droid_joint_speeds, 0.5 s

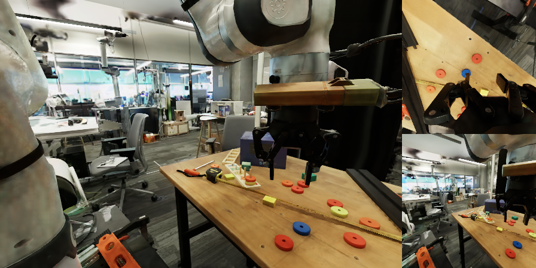R joints -13 -10 -11 -150 -1 142 -49, 393 -172 156, 1 0 -100, -44 90 -1, 53. Camera 57 -307 315, 64 74 -21, 76 -65 -3

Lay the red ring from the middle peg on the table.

done
